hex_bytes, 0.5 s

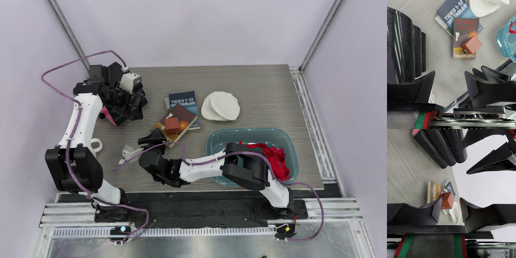R -164 800 442, -40 19 90, 27 -91 31, 51. L -245 747 523, 46 78 43, 79 -14 -59, 81. Camera 951, -1 86 51, 100 1 0

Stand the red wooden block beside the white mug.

6F556376079A6A254069A90E9979587186C1AC0132
